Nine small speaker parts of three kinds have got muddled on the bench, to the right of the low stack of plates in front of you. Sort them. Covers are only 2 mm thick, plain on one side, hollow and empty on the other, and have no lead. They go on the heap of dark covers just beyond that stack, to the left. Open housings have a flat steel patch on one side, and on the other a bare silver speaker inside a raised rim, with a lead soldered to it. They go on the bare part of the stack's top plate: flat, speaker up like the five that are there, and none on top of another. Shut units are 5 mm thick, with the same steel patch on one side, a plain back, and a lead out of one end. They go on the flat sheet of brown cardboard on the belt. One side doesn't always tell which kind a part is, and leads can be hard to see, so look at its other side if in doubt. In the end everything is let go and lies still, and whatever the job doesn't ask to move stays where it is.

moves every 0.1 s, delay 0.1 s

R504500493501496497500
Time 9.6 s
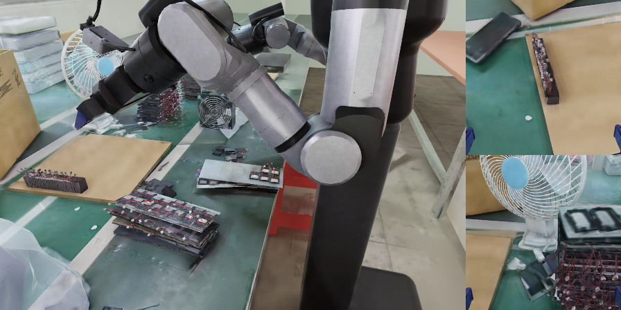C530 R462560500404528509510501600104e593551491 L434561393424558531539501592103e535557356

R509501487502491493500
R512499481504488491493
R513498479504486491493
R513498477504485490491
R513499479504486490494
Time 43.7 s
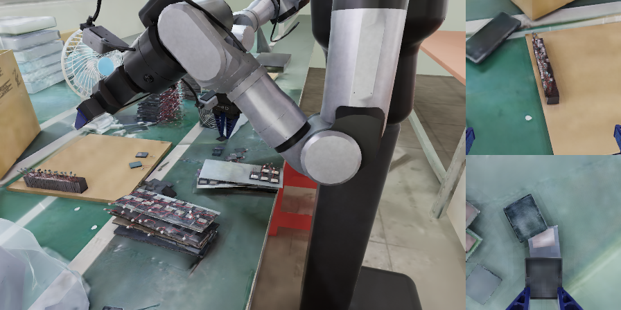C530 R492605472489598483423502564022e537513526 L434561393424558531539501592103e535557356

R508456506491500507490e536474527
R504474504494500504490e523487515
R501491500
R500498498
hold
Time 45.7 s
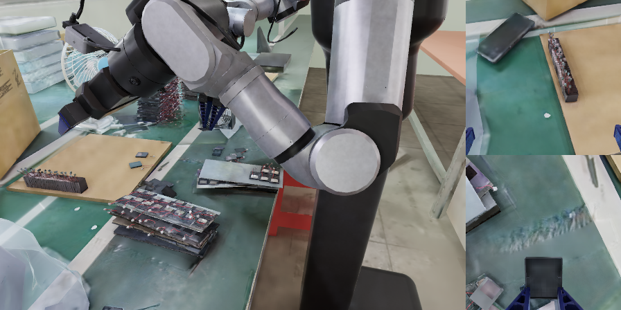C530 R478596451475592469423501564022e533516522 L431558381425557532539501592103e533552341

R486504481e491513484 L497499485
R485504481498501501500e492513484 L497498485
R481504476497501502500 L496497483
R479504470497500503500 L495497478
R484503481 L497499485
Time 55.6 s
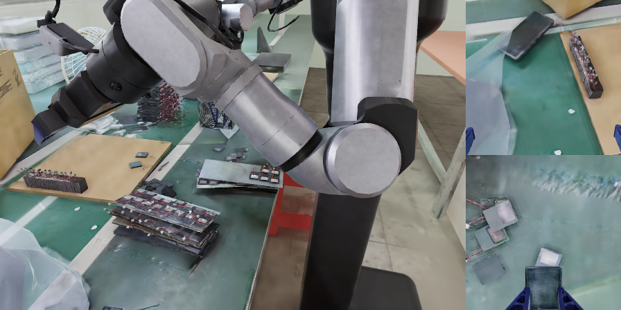C530 R489595465492596472402498522022e536509528 L429557371424558531539501592103e533550334

R501499497
R499498499
R499498499
R499498499
R500498499
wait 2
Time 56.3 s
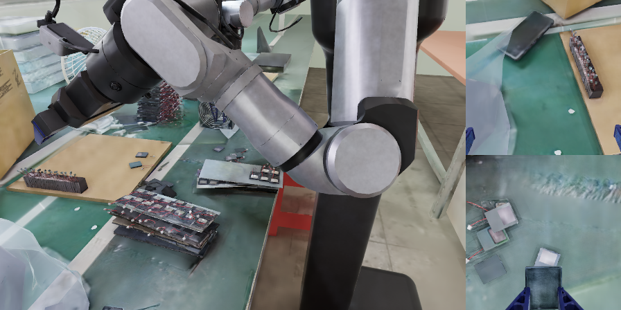C530 R490594464492595471402499522022e537510528 L429557371424558531539501592103e533550334

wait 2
R491501487499502501506
R483502475497503501500
R485502477497502501500
R484502480498503501500
R480502474497504502500
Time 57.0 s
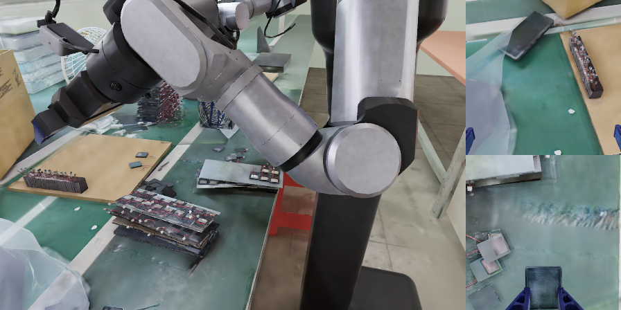C530 R484595455490594468404499527022e532513523 L429557371424558531539501592103e533550334

R478502469496504502500
R485502482498503501500
R485502482498503501500
R481502476497504501500
R478502468496504501500
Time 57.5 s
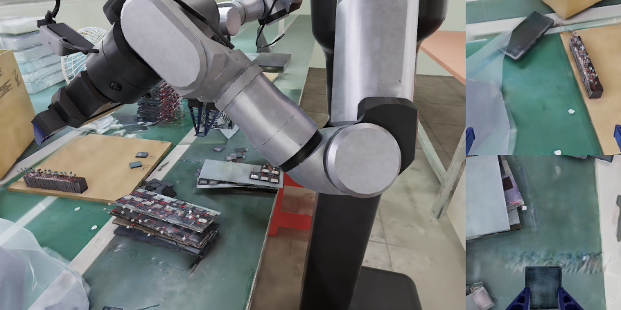C530 R476596442486592463405499533022e526517515 L429557371424558531539501592103e533550334

R484501481497503501500e493511485
R485502482497503501500e495511485
R482504477497504501500
R479503468496504502500
R485501481498503501500
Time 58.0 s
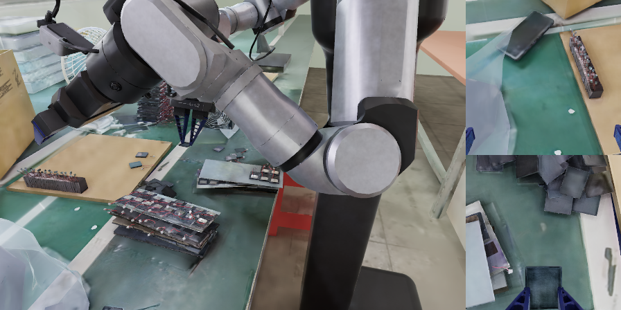C530 R467597429482589459408499538022e521522505 L429557371424558531539501592103e533550334

R486502482498503501500
R481504476497504501500
R479504469496504501500
R485503483498503501500
R486507483498503501500
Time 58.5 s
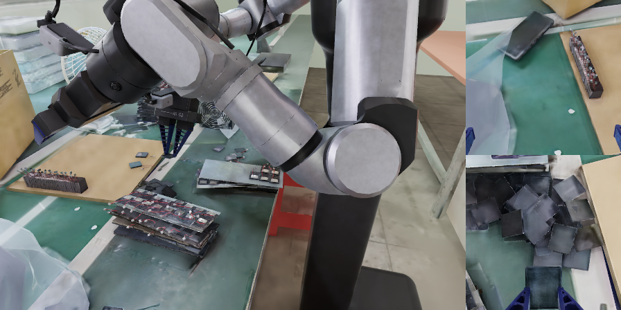C530 R459598418479587455410500543022e517524494 L429557371424558531539501592103e533550334

R482511477497504501500
R481513471497504501500
R484520481498504501500
R488526487499503501500
R495524496
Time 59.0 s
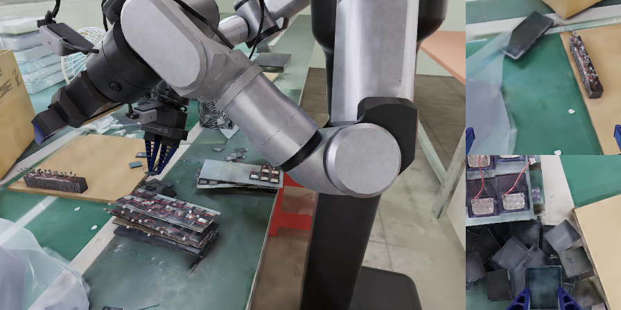C530 R451606407474584453413501549022e515527483 L429557371424558531539501592103e533550334

R500518499
R500512502
R501508500
R501505500500500500514
R502504499500499500514
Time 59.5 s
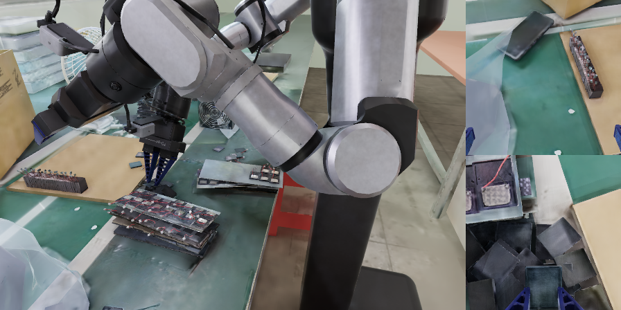C530 R450610407474584453413501550025e516528479 L429557371424558531539501592103e533550334

R502502500500499500509e496495502
R502500500e495493503
R500490503
R502482502
R503473502
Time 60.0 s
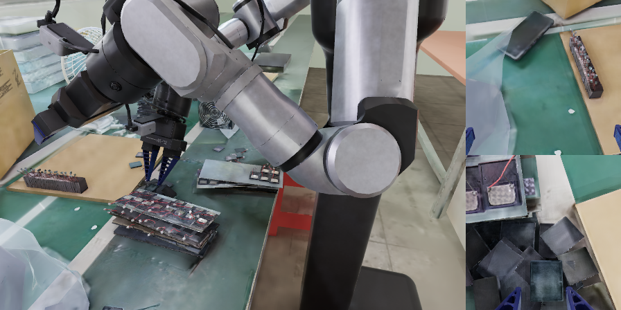C530 R452607408474584453413501549034e515526482 L429557371424558531539501592103e533550334

R503468502
R501479500
R499493499
hold
hold
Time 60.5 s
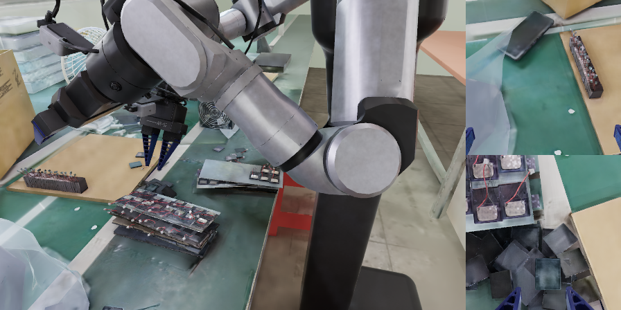C530 R452599408474584453413501549034e514523488 L429557371424558531539501592103e533550334

R511500512502505498500
R521499523503509496500
R520500518503506497500
R521499516503506497500
R525498521503509496500
R528499526504509495500
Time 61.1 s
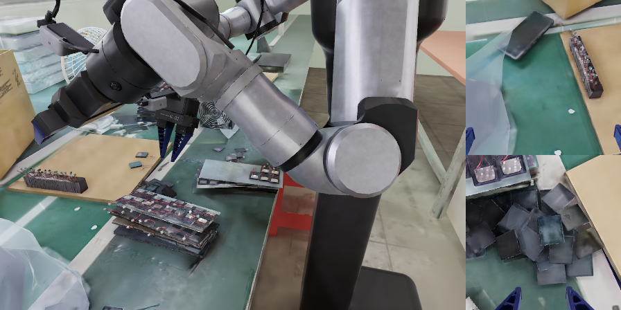C530 R461598419473588462423503563034e517523495 L429557371424558531539501592103e533550334

R519500514502505497500
R518501514502505497500
R524502522503509496500
R527502526504510495500
R519501514502505497500
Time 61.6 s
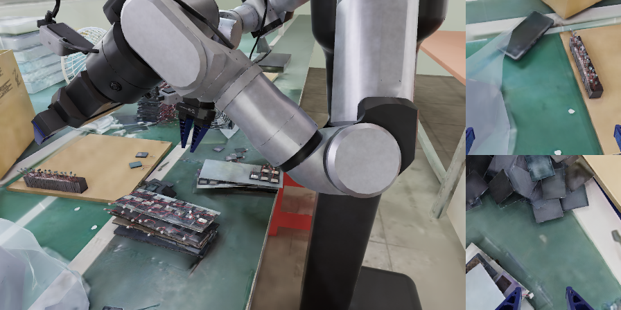C530 R473598430474592471434505575034e521523504 L429557371424558531539501592103e533550334

R518502515502506497500
R523504522503509496500
R527505526504510495500e516508513
R518503515503505497500e511507507
R517503514502506497500
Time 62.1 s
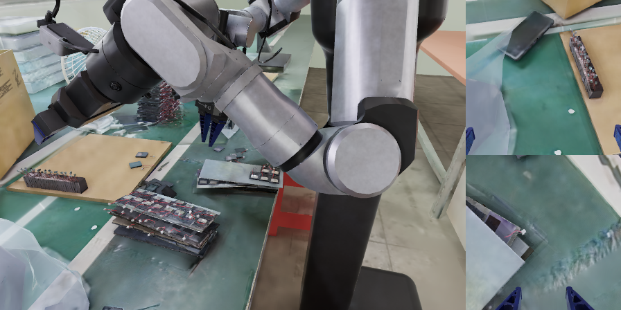C530 R483600440477595479444505583034e527524510 L429557371424558531539501592103e533550334

R521505521503509497500
R526508526503510495500
R518505515502506497500
R518506515502506497500
R523508519503508496500
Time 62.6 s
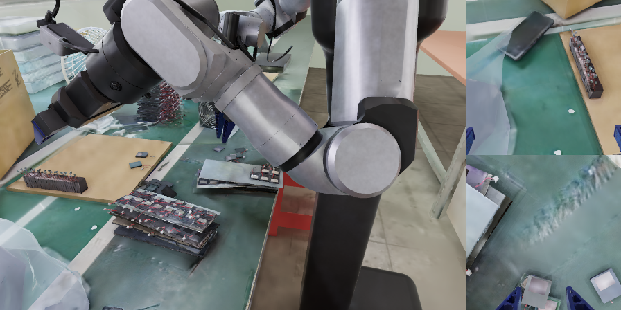C530 R492602449479597486457504590034e532526515 L429557371424558531539501592103e533550334

R526511524504509495500
R518507515502506497500
R514506513502505497500
R514506513502505498500
R514506512502505498500e512505504
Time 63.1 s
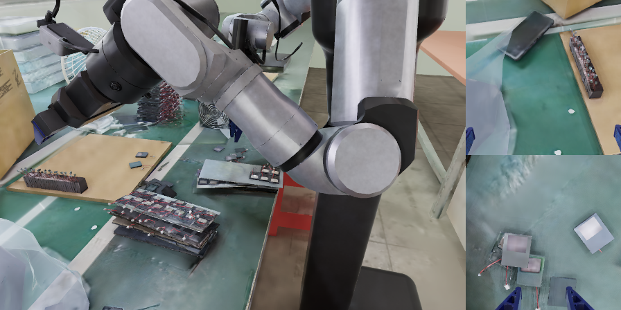C530 R500605458484598493469502595034e537527518 L429557371424558531539501592103e533550334

R512505509501504498500
R508503506501503498500
R506502506
R506502505500502499500
R506503505500503499500
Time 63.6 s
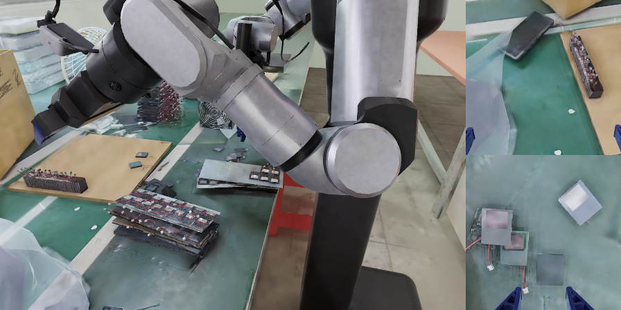C530 R505607462487599496474501597034e541527520 L429557371424558531539501592103e533550334

R505503504
R505502505501502499500
R504501503
hold
hold
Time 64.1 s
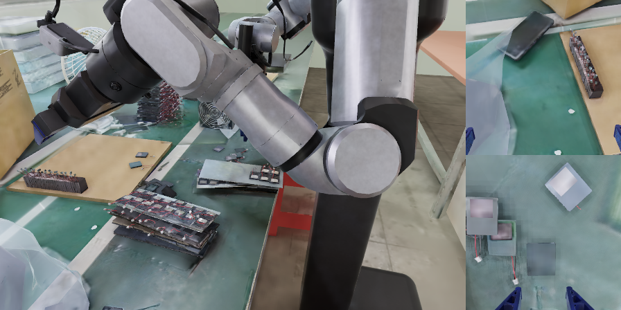C530 R506608464487599497477500597034e542528520 L429557371424558531539501592103e533550334

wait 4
R499511499
R497521498499499501500
R498522500
R499517501
R499510500
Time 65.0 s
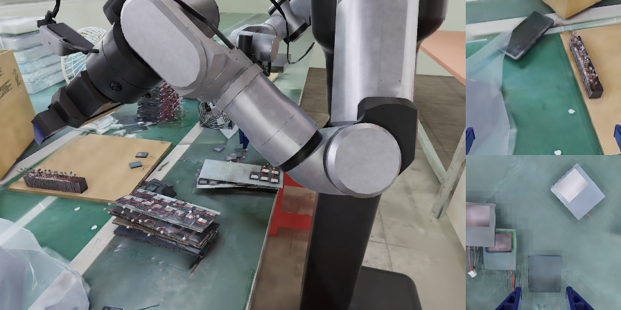C530 R506615463487599496476501597034e543530519 L429557371424558531539501592103e533550334

R499506501
R499505501
R499505501
R500504500
R499503500
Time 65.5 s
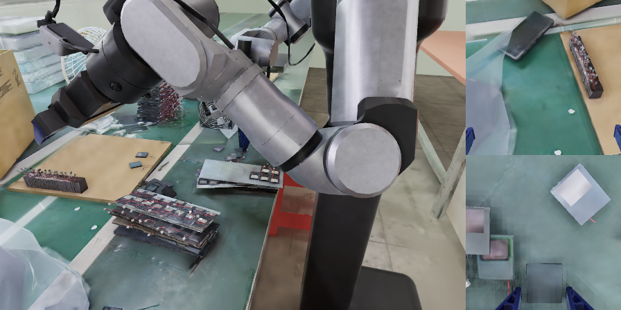C530 R505617463487599496476501597034e543531519 L429557371424558531539501592103e533550334

R500503500500500500480
R500503500500500499480
R501500501500500499487
R501500501500500500493
R501500501500500500493
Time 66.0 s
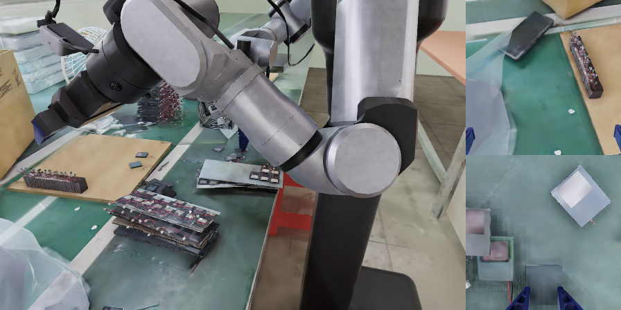C530 R505617463487599496476501597022e543530519 L429557371424558531539501592103e533550334

R500500501500500500493
R501492501
R503484502500500502490
R505468502499500507490
R508456503498500510504
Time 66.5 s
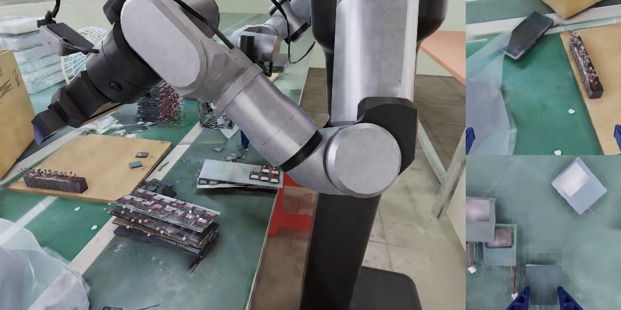C530 R507610464483599496477500597022e545528522 L429557371424558531539501592103e533550334

R511454502497500511500
R510456502497500511490e523487518
R507475500498499506490e515495509
R502491499499499502504
hold
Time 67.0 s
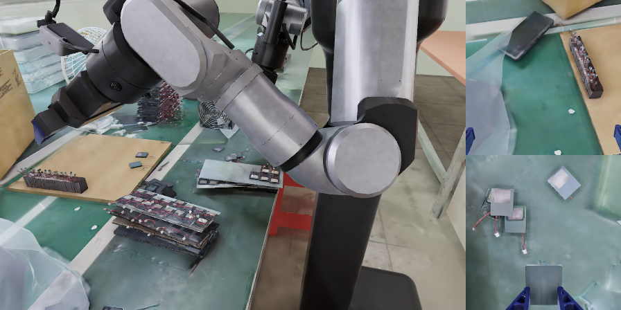C530 R512594465471595492476501597022e552523528 L429557371424558531539501592103e533550334

R498499501500500501490
R498500502
R499500501500500500504
hold
R499500500500500500490
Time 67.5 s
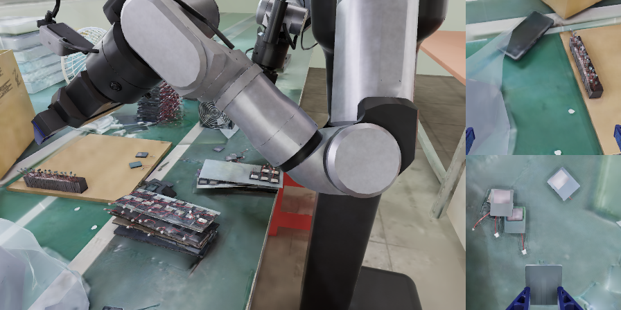C530 R511594465471595492476501597022e552523528 L429557371424558531539501592103e533550334

hold
R499500500500500500504
R489500489499498501506
R480501477499495503500
R483501481499496502500
